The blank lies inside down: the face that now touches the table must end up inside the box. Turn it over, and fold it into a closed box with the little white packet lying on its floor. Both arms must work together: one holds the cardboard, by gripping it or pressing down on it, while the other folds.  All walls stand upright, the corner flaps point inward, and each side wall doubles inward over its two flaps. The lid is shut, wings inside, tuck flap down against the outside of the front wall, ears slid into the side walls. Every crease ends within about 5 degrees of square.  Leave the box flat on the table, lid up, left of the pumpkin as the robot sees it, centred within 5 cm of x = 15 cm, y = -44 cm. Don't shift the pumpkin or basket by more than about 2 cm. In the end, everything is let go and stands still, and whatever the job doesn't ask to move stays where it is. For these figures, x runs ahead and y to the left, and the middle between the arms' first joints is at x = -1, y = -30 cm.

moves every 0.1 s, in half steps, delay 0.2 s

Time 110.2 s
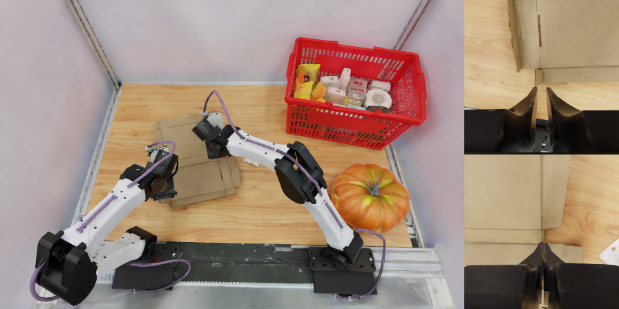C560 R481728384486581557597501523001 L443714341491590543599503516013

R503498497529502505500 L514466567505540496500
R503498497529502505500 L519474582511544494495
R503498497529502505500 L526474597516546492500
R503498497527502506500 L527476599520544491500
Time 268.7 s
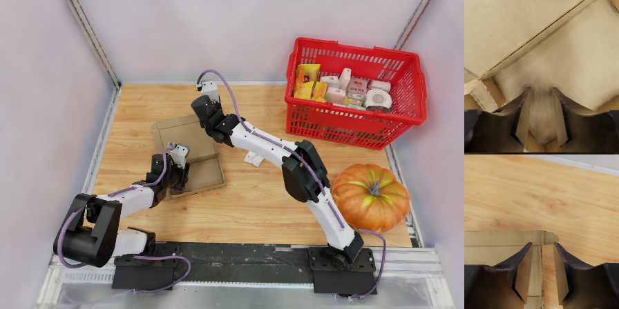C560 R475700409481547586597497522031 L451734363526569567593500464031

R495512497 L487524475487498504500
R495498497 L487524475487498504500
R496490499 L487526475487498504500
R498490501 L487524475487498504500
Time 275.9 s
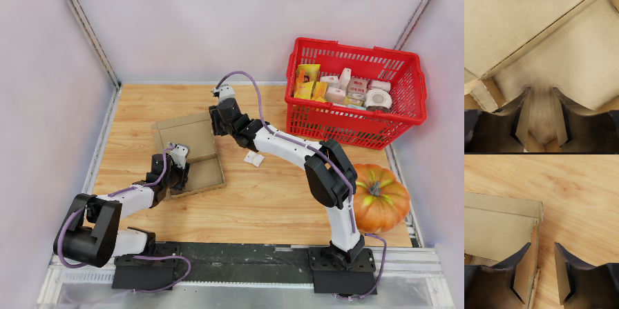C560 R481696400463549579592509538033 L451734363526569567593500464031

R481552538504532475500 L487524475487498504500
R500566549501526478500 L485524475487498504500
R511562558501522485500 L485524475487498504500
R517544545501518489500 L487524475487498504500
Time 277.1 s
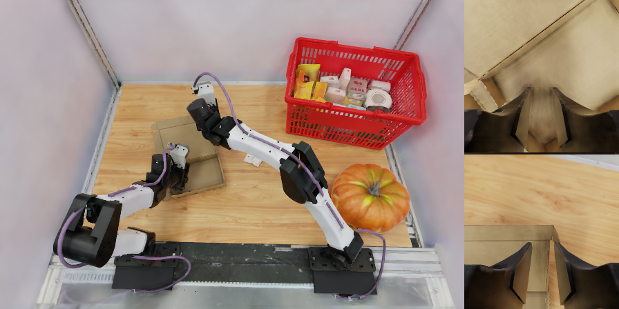C560 R474701407482547586597497522034 L451734363526569567593500464031

L487524475487498504500
R497498497 L485524475487498504500
R495498497 L487524475487498504500
R495498497 L487524475487498504500
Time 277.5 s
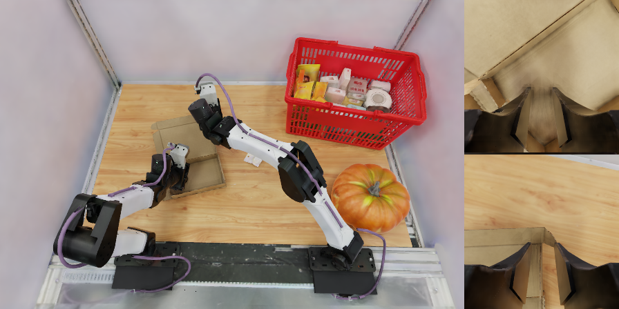C560 R476703408485548587598495520034 L451734363526569567593500464031

R495498497 L489524474487498504500
R497498497 L489524474487498504500
L487524475487498504500
L485524475487498504500
R489478487501490508500 L485524475487498504500
R480458473501480516500 L487524475487498504500
R501456470501472521476 L487524475487498504500
R520446472499466523476 L489524474487498504500
R540440495502470525472 L487524475487498504500
R553444518504474524489 L487524475487498504500
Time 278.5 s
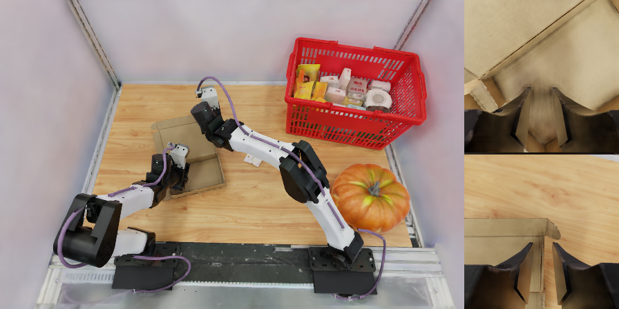C560 R476706403477551583596499527011 L451734363526569567593500464031

R547472539506482517495 L485524475487498504500
R533502542503484509500 L487524475487498504500
R498516537502486506500 L487524475487498504500
R478522529501488504500 L489524474487498504500
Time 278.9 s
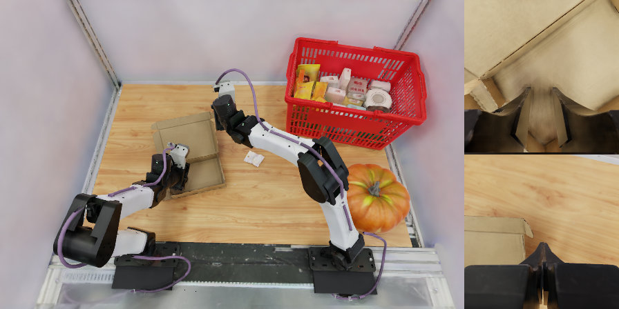C560 R487701410469549582595508531000 L451734363526569567593500464031

R470528518500488500500 L487524475487498504500
R467518509502490499500 L487524475487498504500
R465498501504490501500 L485524475487498504500
R468484500505492503500 L487524475487498504500
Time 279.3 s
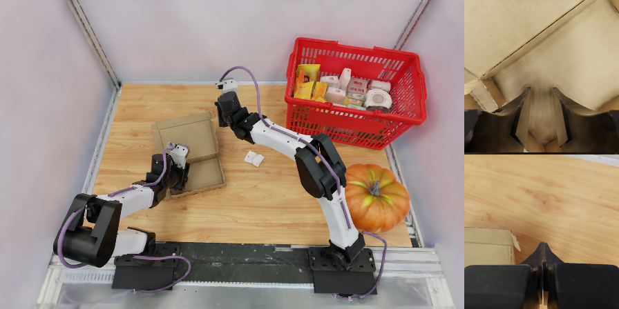C560 R486707413468550580594509532000 L451734363526569567593500464031

R469478489505492503500 L487524475487498504500
R471484478504492501500 L489524474487498504500
R472488474502492499500 L487524475487498504500
R474486473502492499500 L487524475487498504500
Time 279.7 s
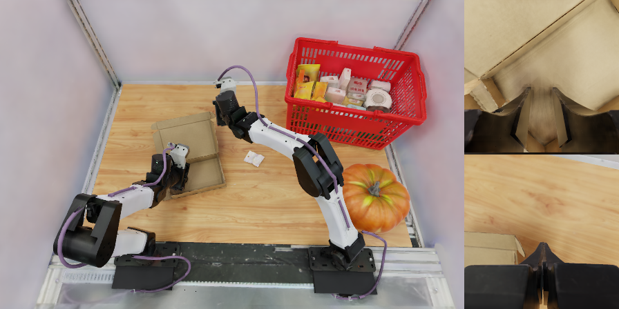C560 R484705413466548581594510533000 L451734363526569567593500464031

R479482475502494499500 L485524475487498504500
R485482482 L487524475487498504500
R491482486 L489524474487498504500
R492482488 L489524474487498504500
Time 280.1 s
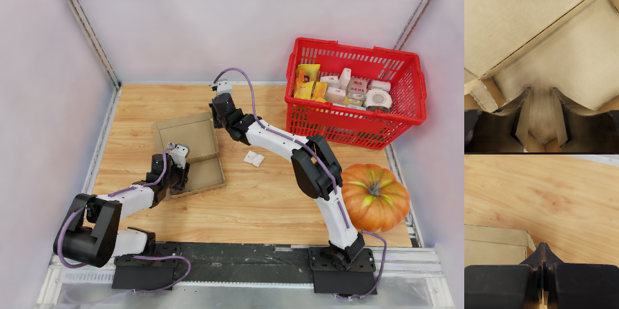C560 R481705411465548580593510535000 L451734363526569567593500464031

R492480490 L487524475487498504500
R492480490 L485524475487498504500
R492480490 L485524475487498504500
R496480493 L487524475487498504500
R499480496 L487524475487498504500
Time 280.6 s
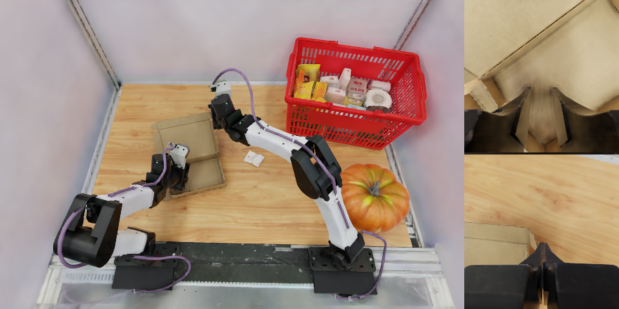C560 R480705410465549580593509536000 L451734363526569567593500464031

R502482499 L489524474487498504500
R503484501 L487524475487498504500
R503492501 L487526475487498504500
L485524475487498504500
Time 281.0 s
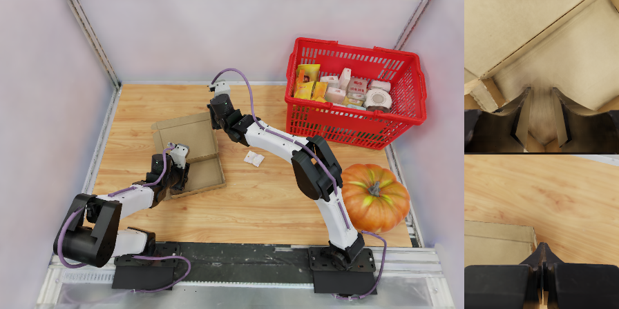C560 R480702409464548580593510536000 L451734363526569567593500464031

R501508502 L487524475487498504500
R501508502 L487524475487498504500
R501508502 L487524475487498504500
R501508502 L487524475487498504500
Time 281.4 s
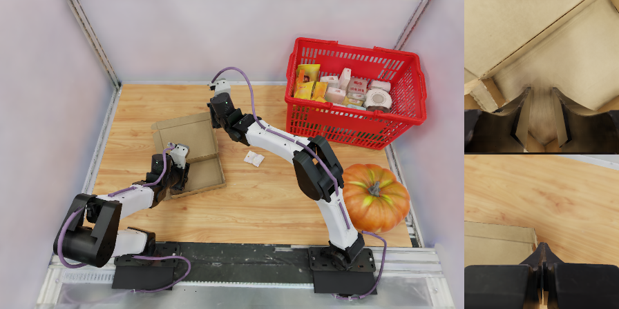C560 R480702410463547580593509537000 L451734363526569567593500464031

R500508500 L487524475487498504500
R501508502 L487524475487498504500
R501508502 L487524475487498504500
R501508502 L487524475487498504500
R500506500500500500521 L487524475487498504500
R500506500500500500521 L489524474487498504500
R500506500500500500519 L489524474487498504500
R500506500 L487524475487498504500
R500506500 L485524475487498504500
R500506500 L485524475487498504500
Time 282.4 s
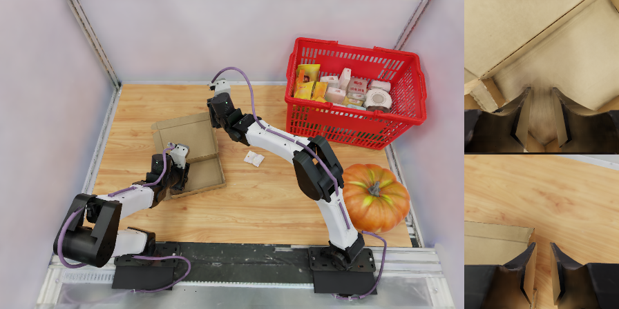C560 R480701410463547580593509537021 L451734363526569567593500464031

R500506500 L487524475487498504500
R500506500 L489524474487498504500
R500504500 L489524474487498504500
L487524475487498504500
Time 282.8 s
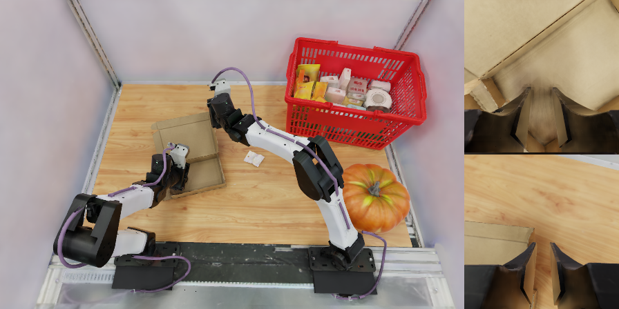C560 R480702410463547580593509537021 L451734363526569567593500464031

L485524475487498504500
L485524475487498504500
L487524475487498504500
L487524475487498504500
L487524475487498504500
L487524475487498504500
L487524475487498504500
L489524474487498504500
L487524475487498504500
L487524475487498504500
L485524475487498504500
L487524475487498504500
R500502500500500500485 L487524475487498504500
R500502500500500500485 L487524475487498504500
R500502500500500500490 L487524475487498504500
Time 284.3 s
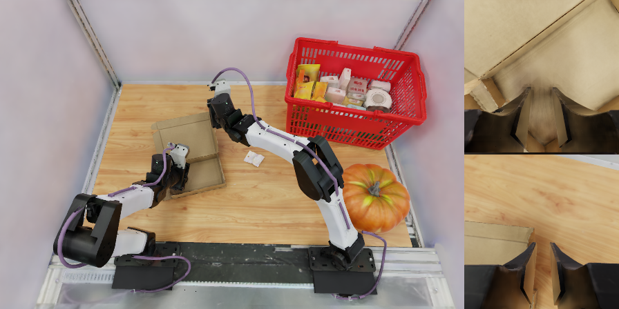C560 R480702410463547580593509537017 L451734363526569567593500464031

L487524475487498504500
L487524475487498504500
L487524475487498504500
L487524475487498504500
L487524475487498504500
L489524474487498504500
L489526474487498504500
L487524475487498504500
L485524475487498504500
L485524475487498504500
L487524475487498504500
L487524475487498504500
L487524475487498504500
L487524475487498504500
L487524475487498504500
L489524474487498504500
L489524474487498504500
R516492486498508494508 L487524475487498504500
R533482472499516490508 L485524475487498504500
R529472461500518487531 L485524475487498504500
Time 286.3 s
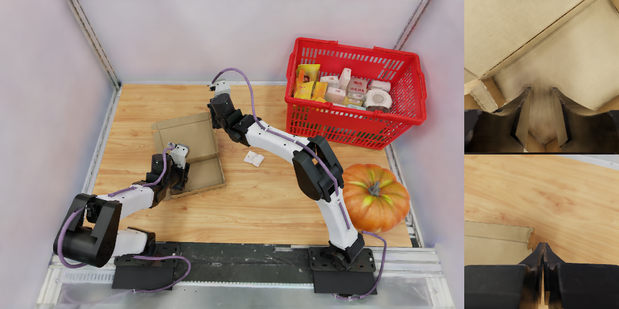C560 R480702410463547580593509537003 L451734363526569567593500464031

R517454450502518487525 L487524475487498504500
R486434458507512496518 L489524474487498504500
R468428469509510501500 L489524474487498504500
R471434484508508506500 L487524475487498504500
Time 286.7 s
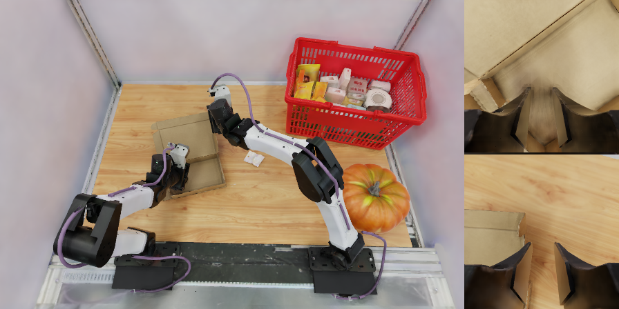C560 R482705404473551581595501531034 L451734363526569567593500464031

R482438496507506508500 L485526475487498504500
R491468510504506505500 L485524475487498504500
R495488516501506504500 L487524475487498504500
R493486517501506504500 L489524474487498504500
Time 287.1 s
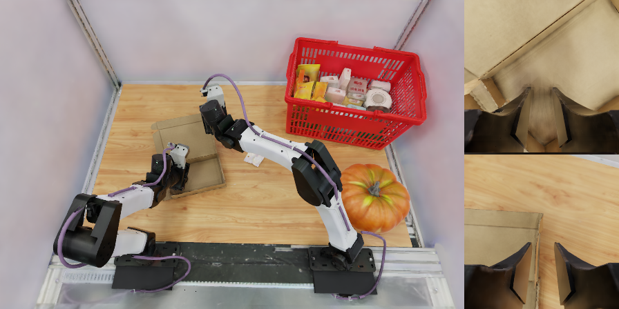C560 R479700402473549583595500531034 L451734363526569567593500464031

R494496521501506504500 L487524475487498504500
R496498520 L487524475487498504500
R498498524501506504500 L485524475487498504500
R498494524501506504500 L487524475487498504500
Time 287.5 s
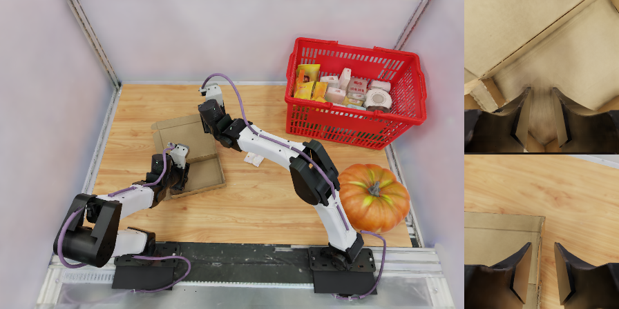C560 R477701404473549583595501531034 L451734363526569567593500464031

R499490528501506504500 L487524475487498504500
R499488528502506506500 L489524474487498504500
R500488525501506504500 L487524475487498504500
R502490518 L487524475487498504500
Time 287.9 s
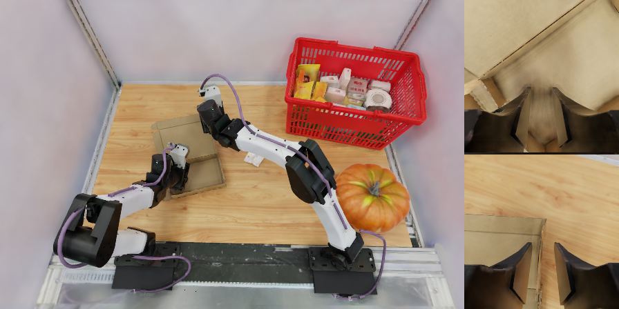C560 R476703406473548583595501530034 L451734363526569567593500464031

R500488513 L485524475487498504500
R503486509 L487524475487498504500
R503484509 L487524475487498504500
R503484509 L489524474487498504500
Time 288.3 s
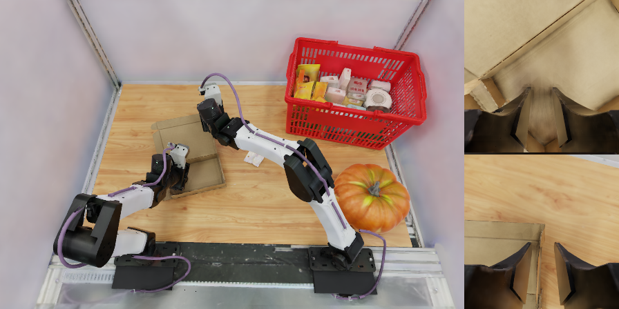C560 R476704407474548583595501530034 L451734363526569567593500464031

R503484509 L487524475487498504500
R503486508 L487524475487498504500
R504492505 L485524475487498504500
L487524475487498504500
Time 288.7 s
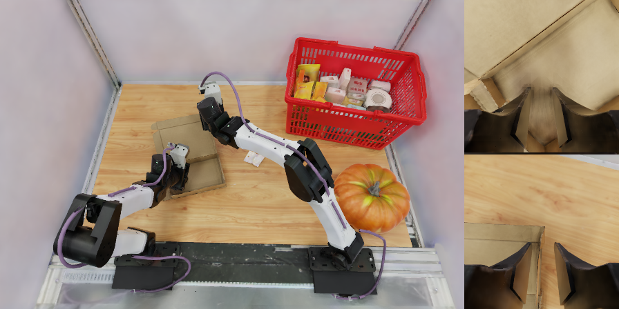C560 R476702408474548584596501529034 L451734363526569567593500464031

R502504499 L487524475487498504500
L489524474487498504500
L487524475487498504500
L487524475487498504500
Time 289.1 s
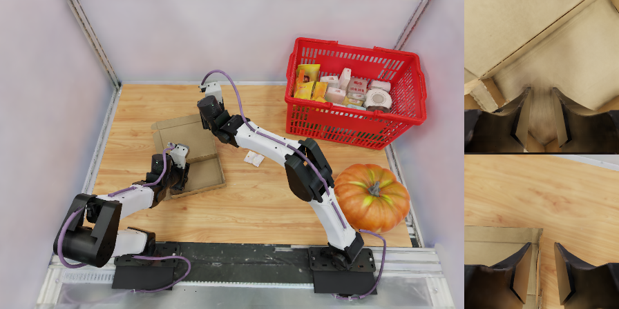C560 R476702408474548584596502528034 L451734363526569567593500464031

L485524475487498504500
R498496501 L487524475487498504500
L487524475487498504500
R498498501501498502474 L489524474487498504500
R500498500501498502474 L487524475487498504500
R500498500501498502481 L487524475487498504500
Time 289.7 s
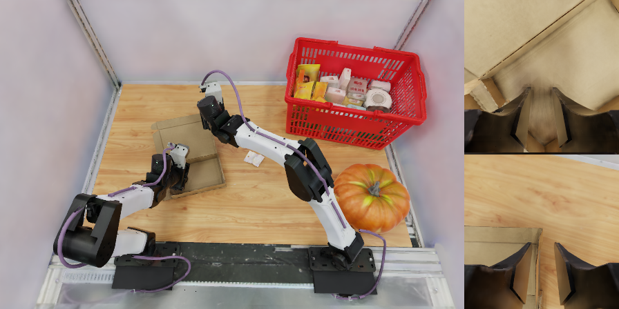C560 R477702408475548584596502528027 L451734363526569567593500464031

L487526475487498504500
L487524475487498504500
L487524475487498504500
L487524475487498504500
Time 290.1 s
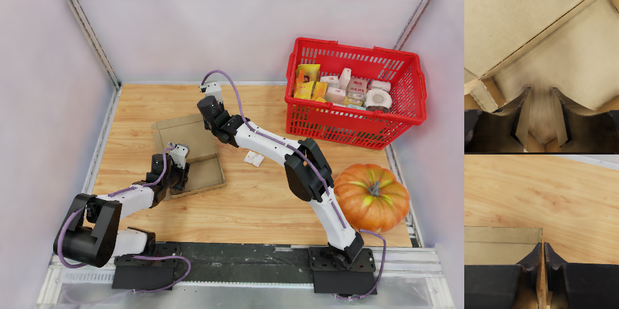C560 R476702409475548584596502528005 L451734363526569567593500464031

L487524475487498504500
R501502496 L487524475487498504500
R501500496499498498517 L487524475487498504500
R499496496500500500517 L487524475487498504500
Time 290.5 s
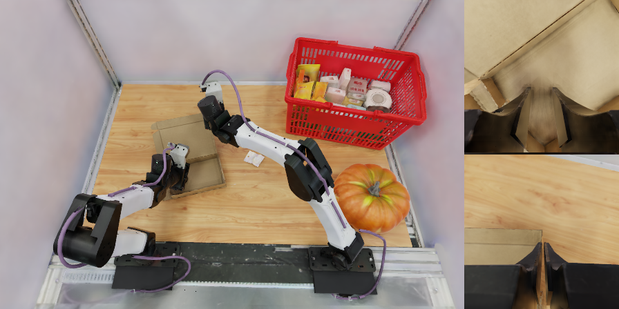C560 R477702409474548584596502528005 L451734363526569567593500464031

R499492498500500500513 L487524475487498504500
R499494498 L487524475487498504500
R499494498 L487524475487498504500
R499494498 L487524475487498504500
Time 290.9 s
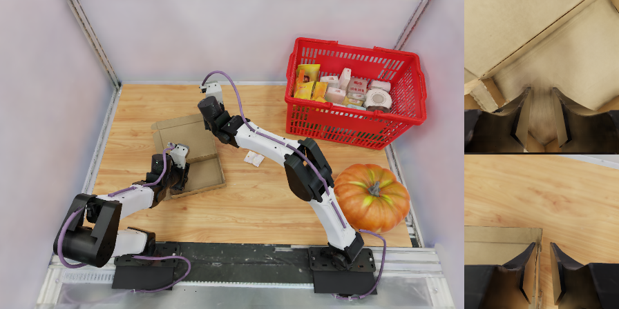C560 R477703409474548584596502528022 L451734363526569567593500464031

R499494498 L487524475487498504500
R499494498 L487524475487498504500
R499494498 L487524475487498504500
R499494498 L487524475487498504500
R500494500 L487524475487498504500
R500492500 L487524475487498504500
R499492503 L487524475487498504500
R499490503 L487524475487498504500
R499490503 L487524475487498504500
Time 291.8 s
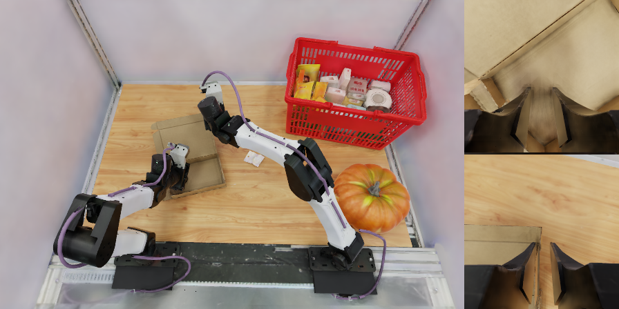C560 R477703408475549583596502528022 L451734363526569567593500464031

R499490503 L487524475487498504500
R498492501 L487524475487498504500
R498494501 L487524475487498504500
R498496501 L487524475487498504500
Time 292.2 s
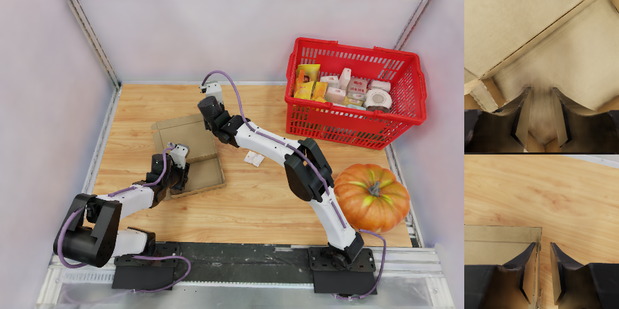C560 R477703408474549583596502528022 L451734363526569567593500464031

R501496502 L487524475487498504500
L487524475487498504500
L489524474487498504500
R503484484503500501500 L483514463481496506500
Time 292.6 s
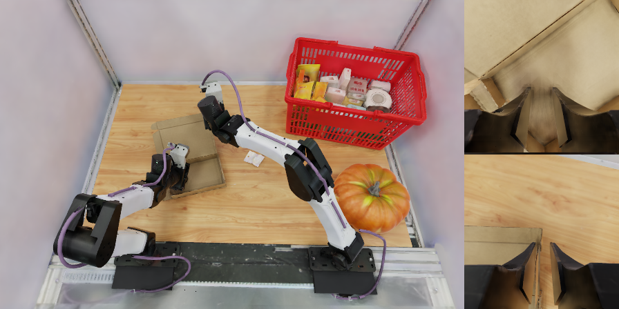C560 R477702409474548584596502528022 L451734363526569567593500464031

R505470471504500505500 L478504455475494508500
R518480447497500503500 L475498451468490511500
R529498429490500501500 L476492455468488511500
R524522416479502501500 L480476471472482510500
R520542409470502499500 L485462486477478508500
R513548413464502500500 L485448494482472504500
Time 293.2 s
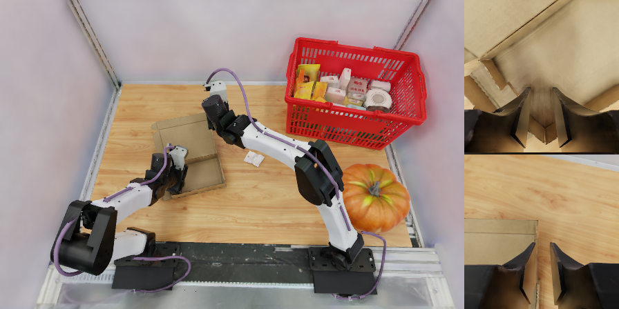C560 R481695402473548583596505528022 L448734357519580557595500468031

R512550416461500498500 L489436506488468502500
R504550418466492494500 L492422526497462499500
R497550417472486491500 L493414541505458496500
R488562407478476484505 L492424545508458493500
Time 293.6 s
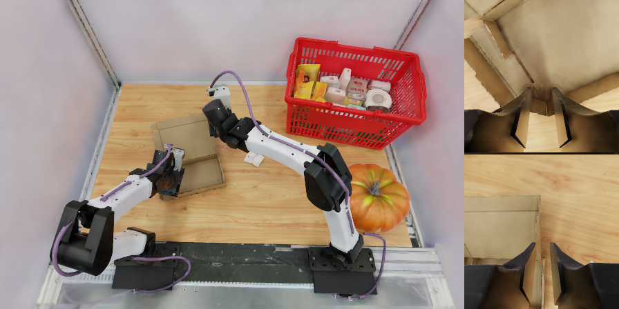C560 R482696392473557577596510526022 L443732350505591541598503480031

R483576398481470481505 L489436542508458493500
R486576414485472480500 L493450541512466492500
R482582422487470479500 L487454542513464489500
R478582429491468480500 L481456544515462489500
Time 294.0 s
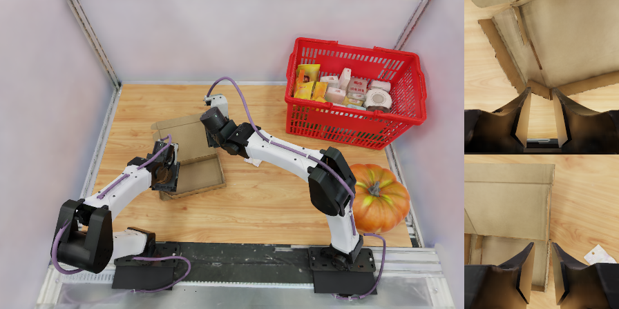C560 R480701380468564570593508535026 L441727348496594534600505496031

R485576442492474482500 L484454552519466487500
R478584448492474484500 L483454556521470487500
R471586457493476485500 L482454559523472486500
R469608464491478486500 L476458561524476483500
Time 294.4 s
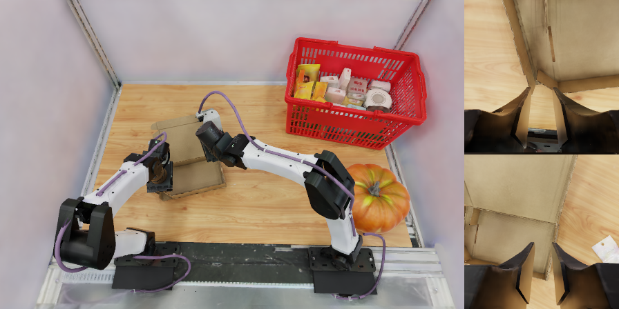C560 R477707373465568564589504545026 L436727346492596527599505510031

R470634466489480485500 L474462561526482483500
R471646470488484483500 L475474557526486483500
R475642475489486485500 L473482551524488483500
R485624480492490488500 L486480551523496488500
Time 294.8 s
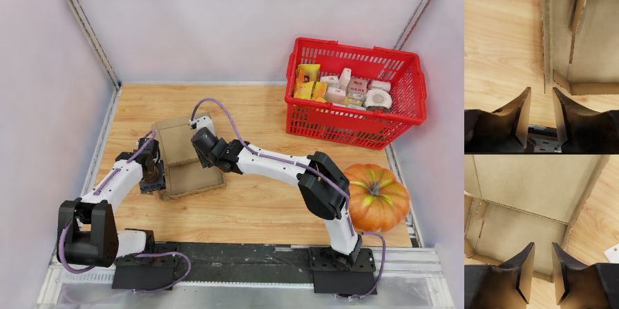C560 R472714370461569561586503552026 L430726346490597524597504524031

R492608482492492490500 L496480552524500490500
R500598481494494489500 L508478554527504493500
R504594480494494489500 L508478554527504493500
R506594479494494489500 L508476554527504493500
